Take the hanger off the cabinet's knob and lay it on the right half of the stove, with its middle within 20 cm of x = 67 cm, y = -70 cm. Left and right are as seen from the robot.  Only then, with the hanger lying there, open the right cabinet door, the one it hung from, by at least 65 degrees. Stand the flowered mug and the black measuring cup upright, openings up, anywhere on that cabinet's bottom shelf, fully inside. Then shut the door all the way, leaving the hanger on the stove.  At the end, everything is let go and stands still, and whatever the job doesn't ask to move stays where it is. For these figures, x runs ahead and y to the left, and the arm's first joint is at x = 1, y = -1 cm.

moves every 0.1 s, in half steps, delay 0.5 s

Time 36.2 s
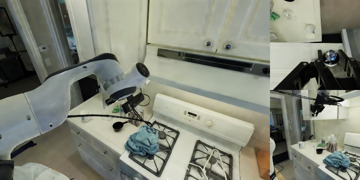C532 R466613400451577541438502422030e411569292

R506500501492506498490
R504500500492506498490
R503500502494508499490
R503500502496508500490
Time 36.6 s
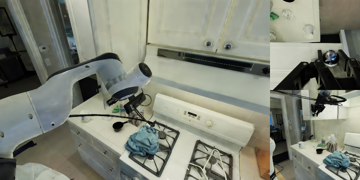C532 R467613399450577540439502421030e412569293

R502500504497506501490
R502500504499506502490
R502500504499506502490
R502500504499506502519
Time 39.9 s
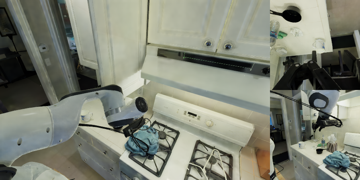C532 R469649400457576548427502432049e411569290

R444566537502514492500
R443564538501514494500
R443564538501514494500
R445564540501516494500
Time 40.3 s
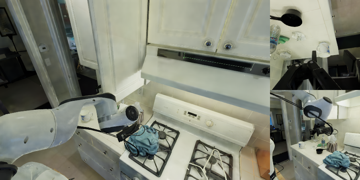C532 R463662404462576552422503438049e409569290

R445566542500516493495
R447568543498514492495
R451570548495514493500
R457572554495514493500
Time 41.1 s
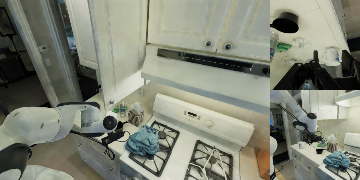C532 R445683415473577558413507450044e412568296

R530568599499508490500
R545564602499506490500
R555556601502504489500
R555548597502502492500
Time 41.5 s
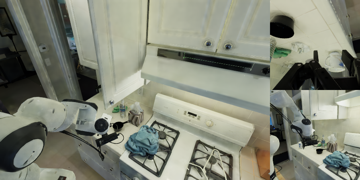C532 R438693421478578559410508457044e414567308

R547536583503500495500
R547526571
R544518560505498499500
R541512554505498499500
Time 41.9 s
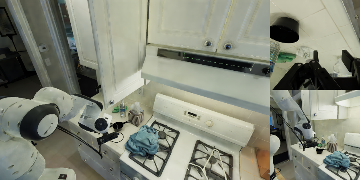C532 R441702430484579559409511461044e414568327

R536508546507498500500
R529506542505498499500
R525504537505498499500
R518502533
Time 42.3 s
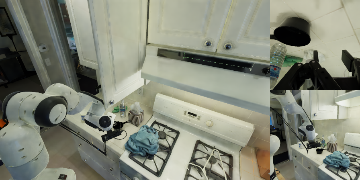C532 R446707439487580559409513461044e414572341

R516502532
R519502532506498501500
R519500532506498501500
R516500528
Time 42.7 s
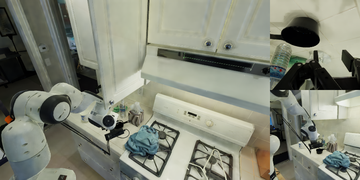C532 R451709443487579560409514461044e414574346

R512498523
R507498520
R505498519
R505496519
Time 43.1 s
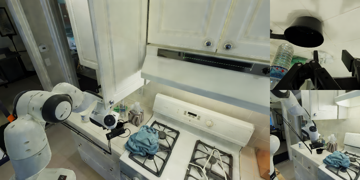C532 R452710445488579560409515461044e414575348

R506498517
R505500512
R501500505
hold
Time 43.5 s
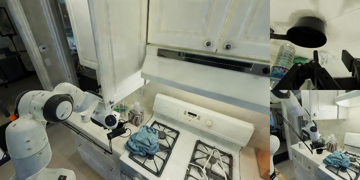C532 R453710446488579560409515461044e415575349

hold
hold
hold
R493522517
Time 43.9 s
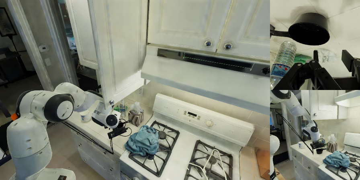C532 R454710448487578562409516461044e415576350

R487544534
R485572542
R484594547
R488596537
R494588526
R499566518
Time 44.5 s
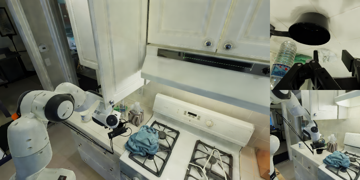C532 R454710449487577562409516461044e415577352

R500546512
R499526509
R499512506
R498504503500500500460
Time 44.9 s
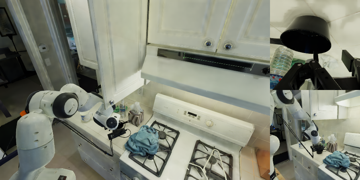C532 R452721454486577563409515461044e415582360

R496500502500500500460
R497500501500500500460
R496500500500500500468
R498502499500500500477
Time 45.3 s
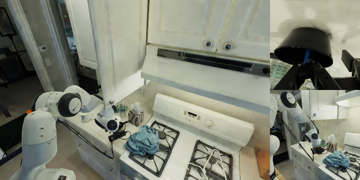C532 R452728456487578562409516461044e415587366

R498500499500500500486
R499500497498500499493
R499500497498500499493
R499500497498500499493
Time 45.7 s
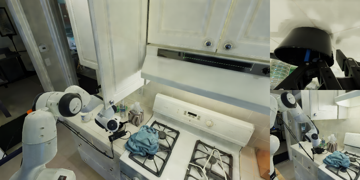C532 R452728456487577562409516461019e415588367

hold
hold
hold
hold
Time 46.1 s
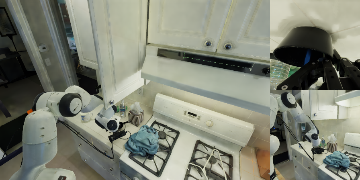C532 R452728456487577562409516461008e415588367

R490470490
R480438483
R462392482499504502493
R444354481501506503493
R429332498500512504493
R438368496501508505493
R436374507501512505500
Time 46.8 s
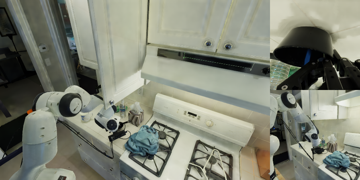C532 R452728456487578562409516461008e415587366

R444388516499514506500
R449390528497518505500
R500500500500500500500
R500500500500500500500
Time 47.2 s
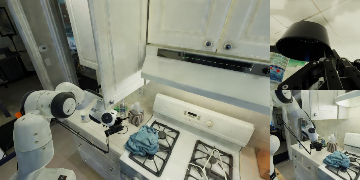C532 R447711458491578562408518464002e413579356

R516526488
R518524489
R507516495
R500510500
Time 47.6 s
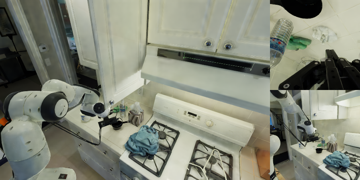C532 R440694462494577563406518470000e410574346

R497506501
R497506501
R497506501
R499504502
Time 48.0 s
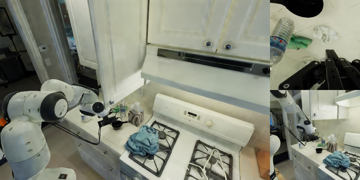C532 R441695461496578563407519470000e410574346

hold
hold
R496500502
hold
